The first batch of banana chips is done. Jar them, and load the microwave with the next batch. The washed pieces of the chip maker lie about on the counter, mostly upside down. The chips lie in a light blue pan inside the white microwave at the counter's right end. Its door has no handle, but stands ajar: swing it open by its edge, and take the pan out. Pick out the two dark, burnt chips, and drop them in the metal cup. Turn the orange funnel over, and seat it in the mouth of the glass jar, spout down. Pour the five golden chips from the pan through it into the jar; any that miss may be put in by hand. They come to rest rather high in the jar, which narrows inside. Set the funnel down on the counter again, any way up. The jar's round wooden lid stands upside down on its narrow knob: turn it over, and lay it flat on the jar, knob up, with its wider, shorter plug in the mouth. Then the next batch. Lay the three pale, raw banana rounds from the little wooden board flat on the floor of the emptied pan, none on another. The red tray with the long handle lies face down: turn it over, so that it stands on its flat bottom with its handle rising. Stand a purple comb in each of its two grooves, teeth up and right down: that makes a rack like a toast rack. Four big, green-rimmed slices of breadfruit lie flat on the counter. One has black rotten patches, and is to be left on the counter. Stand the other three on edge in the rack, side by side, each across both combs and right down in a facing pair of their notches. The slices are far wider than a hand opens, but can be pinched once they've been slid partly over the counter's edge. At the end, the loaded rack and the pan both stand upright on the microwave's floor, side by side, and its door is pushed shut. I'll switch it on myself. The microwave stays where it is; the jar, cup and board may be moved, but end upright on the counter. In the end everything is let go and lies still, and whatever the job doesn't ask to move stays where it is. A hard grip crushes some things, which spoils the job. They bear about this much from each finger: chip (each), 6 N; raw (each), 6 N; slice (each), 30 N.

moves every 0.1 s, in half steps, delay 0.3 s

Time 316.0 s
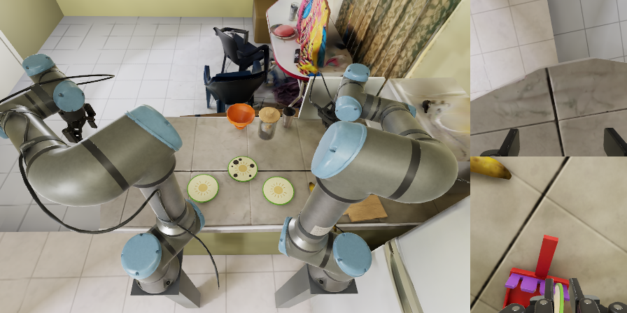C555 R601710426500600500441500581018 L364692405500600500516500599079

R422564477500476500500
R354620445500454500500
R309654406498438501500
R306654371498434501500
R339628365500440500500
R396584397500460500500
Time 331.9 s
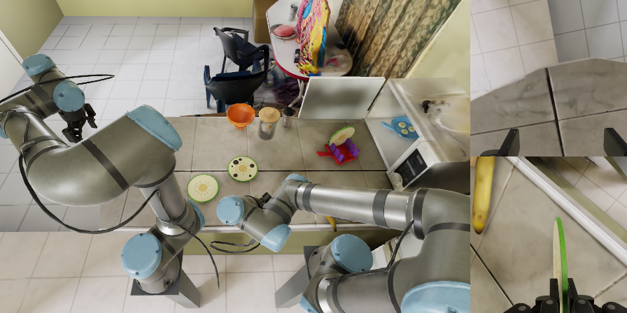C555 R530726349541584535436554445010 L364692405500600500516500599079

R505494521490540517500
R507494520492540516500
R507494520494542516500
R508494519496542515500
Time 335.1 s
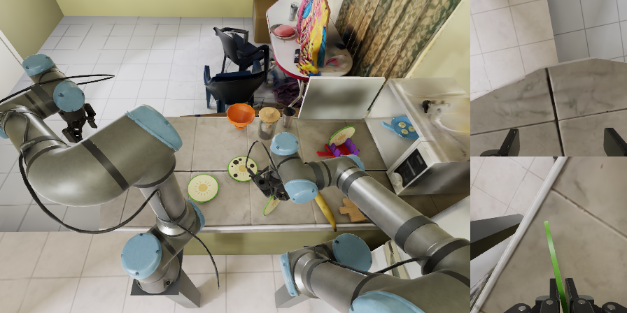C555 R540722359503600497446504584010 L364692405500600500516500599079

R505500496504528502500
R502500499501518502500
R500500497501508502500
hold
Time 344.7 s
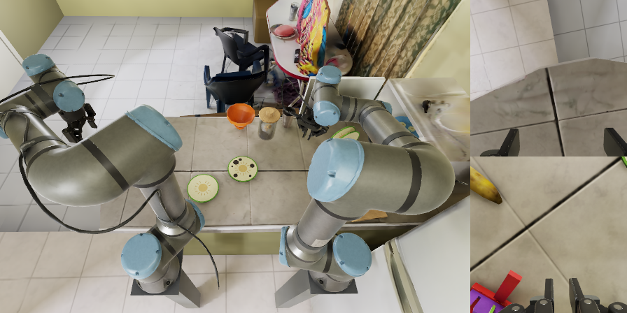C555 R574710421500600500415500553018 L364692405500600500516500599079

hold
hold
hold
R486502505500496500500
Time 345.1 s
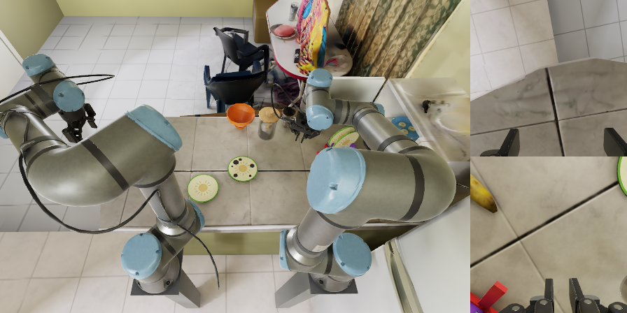C555 R569710419500600500411500546018 L364692405500600500516500599079

R447510516500480500500
R388522529500456500500
R328538535500434500500
R275552526500418500500
R234566504500406500500
R205578471500398500500
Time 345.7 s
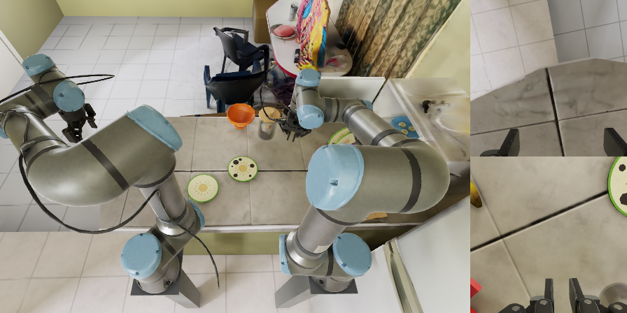C555 R557713422500600500405500530018 L364692405500600500516500599079

R307554471500434500500
R307560447500436500500
R288568421500430500500
R313560425500438500500
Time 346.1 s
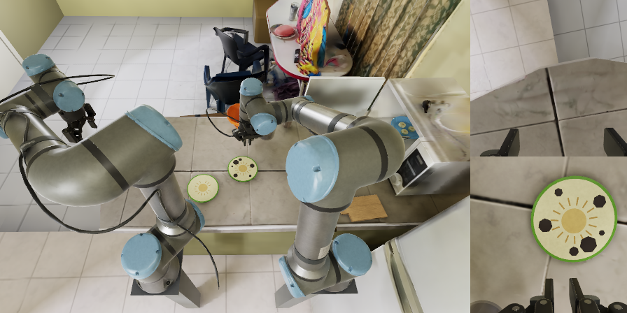C555 R515723423500600500402500480018 L364692405500600500516500599079

R340558415500444500500
R349558404501446502500
R327570380500438500500
R397544422500462500500
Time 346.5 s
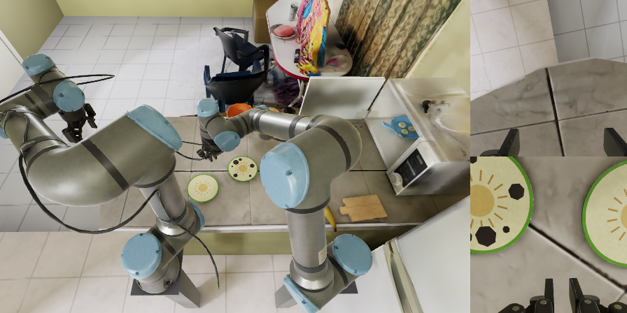C555 R477735410500600500421500439018 L364692405500600500516500599079

R454520464500482500500
R490504493
hold
hold
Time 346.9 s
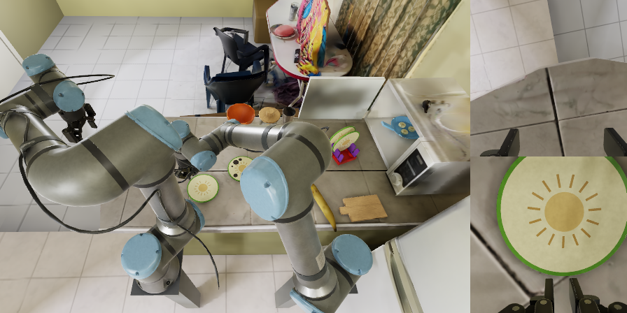C555 R453745394500600500442500418018 L364692405500600500516500599079

hold
R500512500500500500540
R500524500500500500540
R500534500500500500540
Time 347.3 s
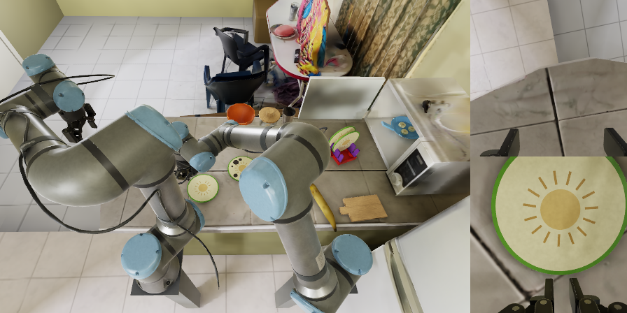C555 R452745393500600500444500417018 L364692405500600500516500599079

R500528500500500500535
R510516493500500500522
R519506486500500500510
R528502480
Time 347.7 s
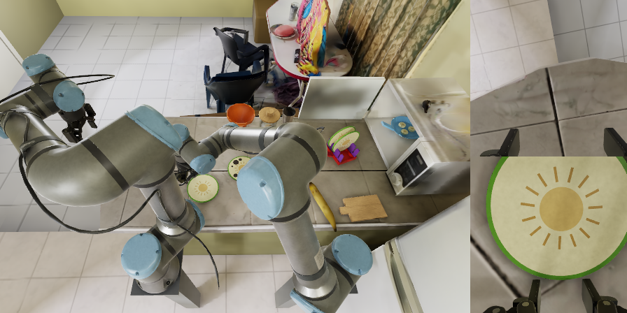C555 R452749393500600500444500417049 L364692405500600500516500599079

R526498481
R526498481
R527496483
R527498483
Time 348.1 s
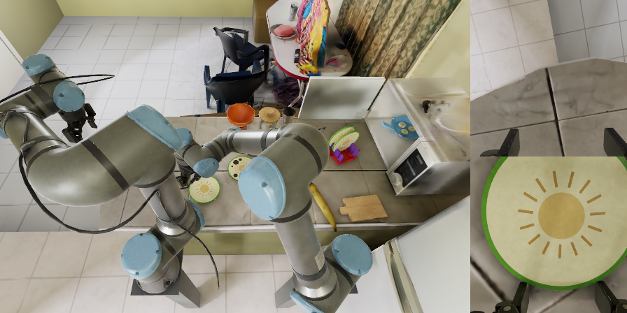C555 R455751391500600500444500417066 L364692405500600500516500599079

R526498484
R524498482
R526496484
R527498483
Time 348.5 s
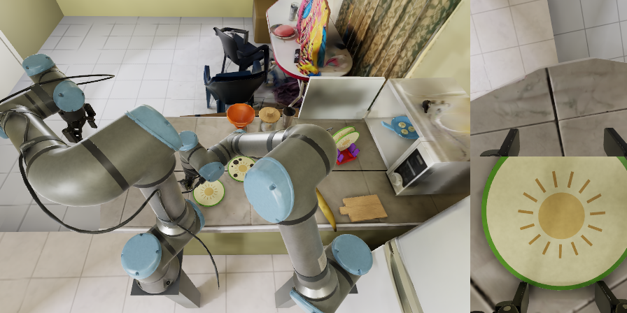C555 R460751387500600500444500417066 L364692405500600500516500599079

R527498483
R526498481
R526498481
R526498481
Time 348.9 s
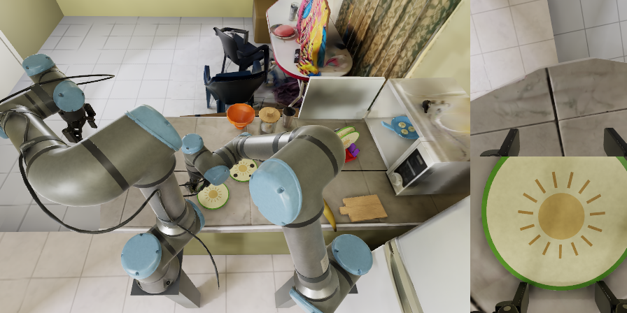C555 R465751384500600500444500417066 L364692405500600500516500599079

R527498483
R527498483
R527498483
R526498481
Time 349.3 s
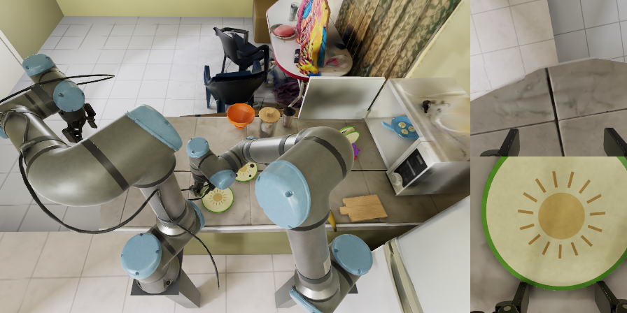C555 R470751380500600500444500417066 L364692405500600500516500599079

R526498484
R527498483
R527498483
R526498481
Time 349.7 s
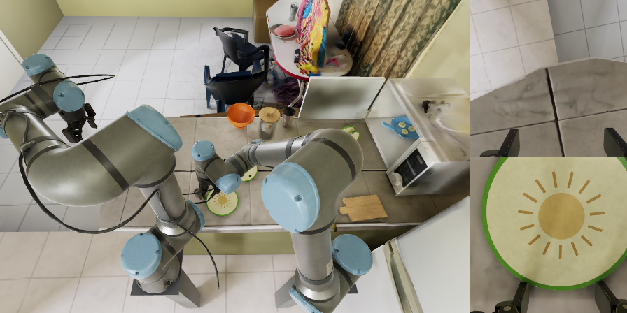C555 R475750377500600500444500417066 L364692405500600500516500599079

R524498482
R526498481
R527498483
R527498483
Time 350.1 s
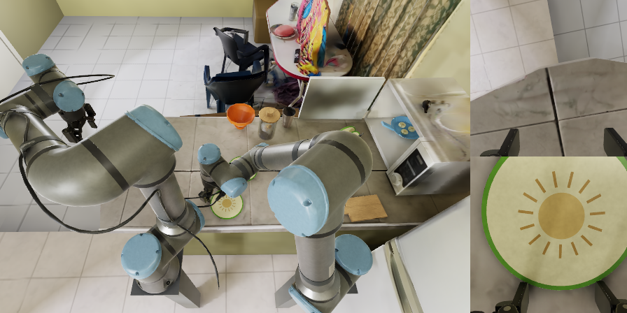C555 R480750374500600500444500417066 L364692405500600500516500599079

R526498484
R526498481
R526500481
R527500483
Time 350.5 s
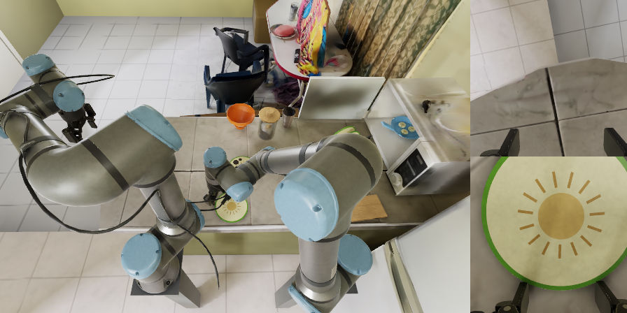C555 R485750370500600500444500417066 L364692405500600500516500599079

R526498484
R527498483
R526498481
R526500481
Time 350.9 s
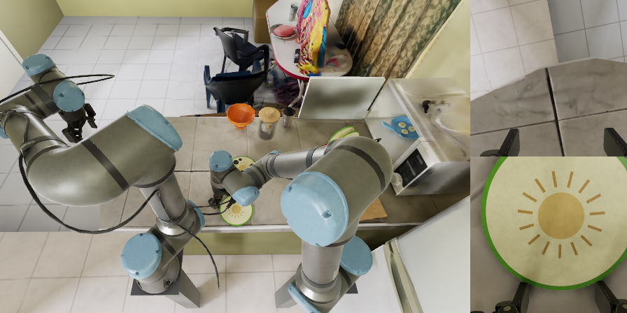C555 R490750367500600500444500417066 L364692405500600500516500599079

R526498481
R527498483
R527498483
R527500483
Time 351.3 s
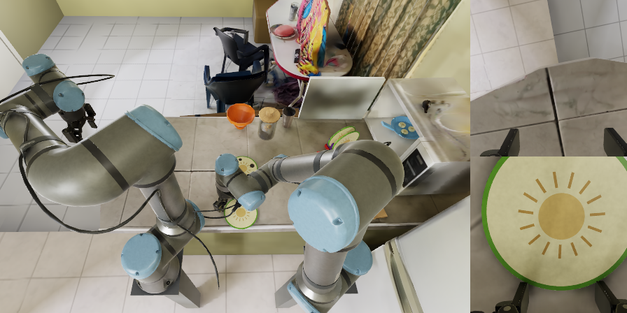C555 R494750364500600500444500417066 L364692405500600500516500599079

R526500481
R526498484
R526498484
R527498483
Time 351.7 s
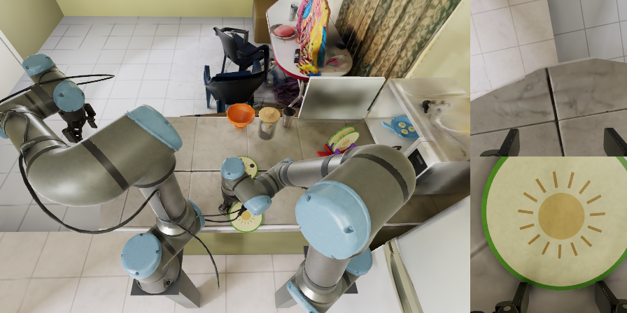C555 R499750361500600500444500417066 L364692405500600500516500599079

R526500481
R524498482
R521500485
R519498489
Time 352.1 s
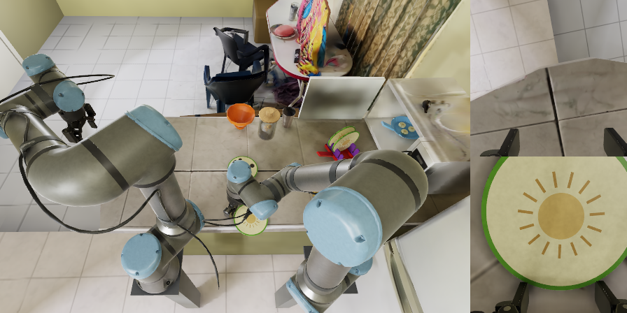C555 R504750357500600500444500417066 L364692405500600500516500599079

R517500490
R516498491
R515500489
R510498493
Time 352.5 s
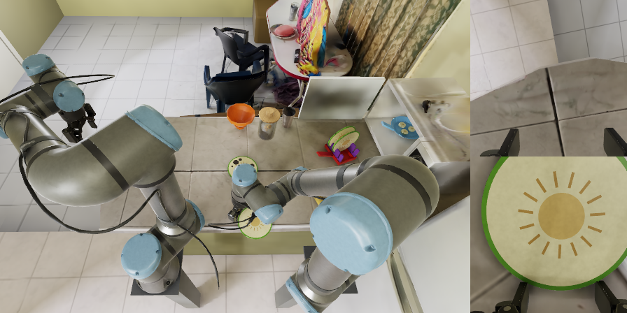C555 R508750354500600500444500417066 L364692405500600500516500599079

R503488498
R498476501
R495466504
R495466504
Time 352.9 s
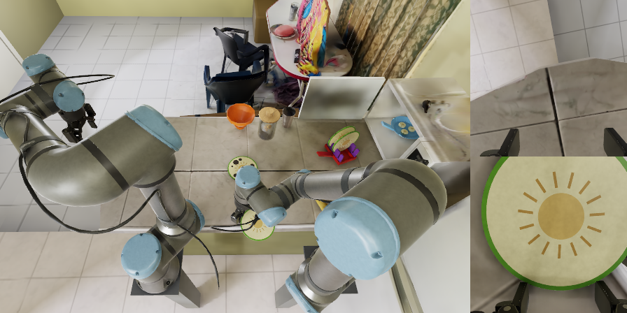C555 R511750353500600500444500417066 L364692405500600500516500599079

R495476504
R498488501
hold
hold
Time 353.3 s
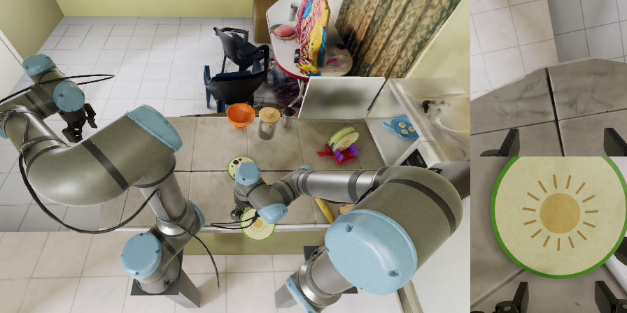C555 R510745353500600500444500417066 L364692405500600500516500599079

hold
hold
R502496489508500494460
R504494478517500490460
R504494475521498488461
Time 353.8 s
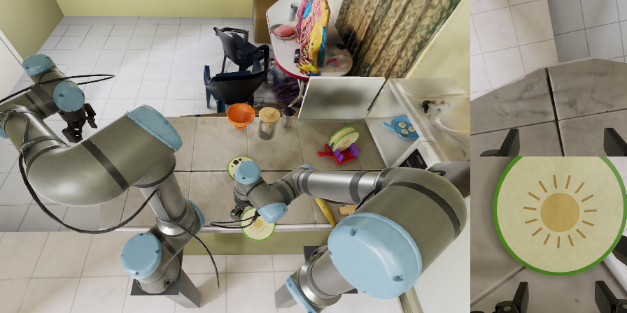C555 R510744353500600500444500417066 L364692405500600500516500599079

R507494475519498489477
R506494474521498488492
R506494474520498490500
R506496474522498489500
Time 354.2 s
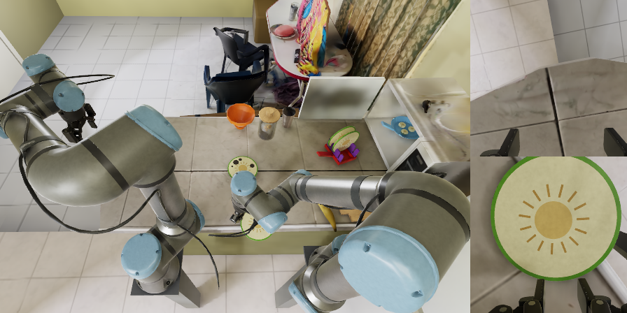C555 R510743350505599509444511418030 L364692405500600500516500599079

R509496474521498488500
R507496475521498488500
R507496475521498488500
R507498473522498486500
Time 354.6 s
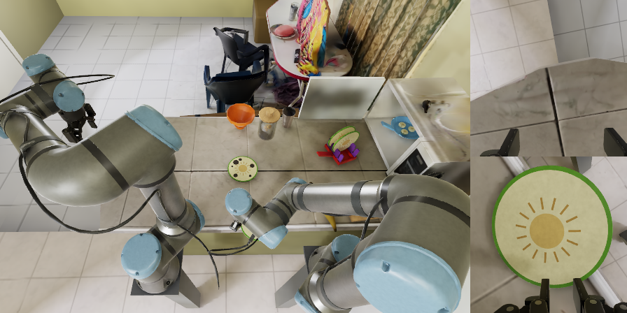C555 R512742345512597522447525419026 L364692405500600500516500599079

R506498474522498486500
R507500473522496486500
R506498474525496487500
R506498474523496488500
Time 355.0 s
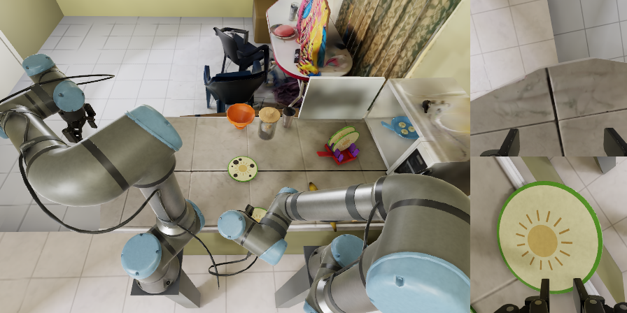C555 R513741340519591536450541423026 L364692405500600500516500599079

R507500475525498487500
R506502474526498484500
R506502474526498484500
R504502475526498484500
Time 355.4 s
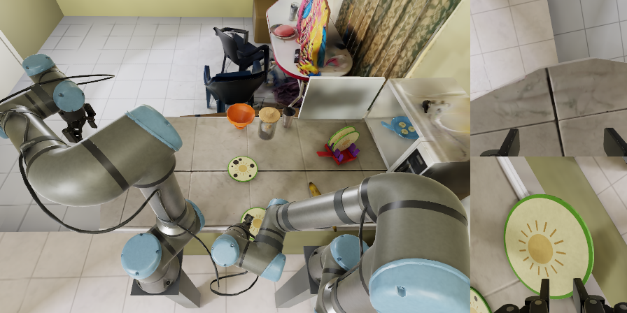C555 R514741335526583549456555430026 L364692405500600500516500599079

R506502474527498486500
R505502476525496487500
R505502476525496487500
R506504474528496485500
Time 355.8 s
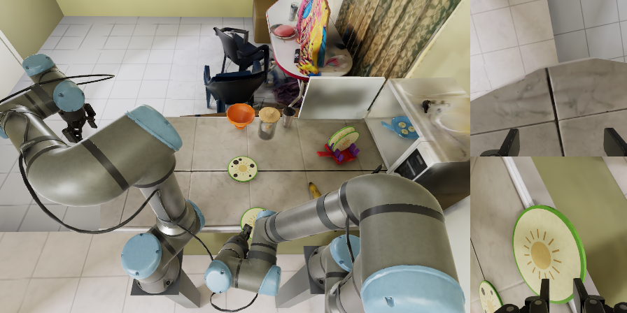C555 R515741331533571562463570439026 L364692405500600500516500599079

R504504475527498486500
R505506479530498483500
R504510482533496481500
R503516490538494478500
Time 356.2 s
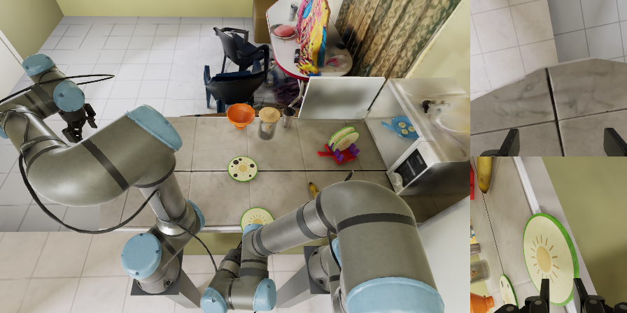C555 R516741326537556574471583452026 L364692405500600500516500599079

R503520500538494478500
R502522506538496478500
R501524504539496479500
R501522509536496481500
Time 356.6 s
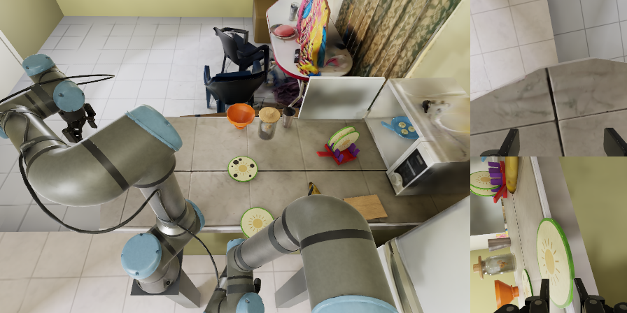C555 R517743323541534585483594470026 L364692405500600500516500599079

R504520512532496482500
R504512509519498489500
R505506511508500494500
R507502513
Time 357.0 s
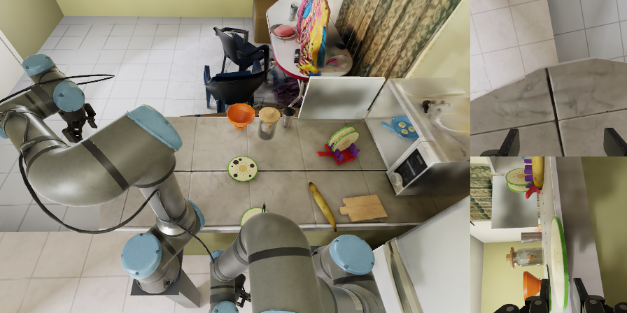C555 R517747325541508591496600493026 L364692405500600500516500599079

R507502517
R506502515502500499500
R505502514
R505502511
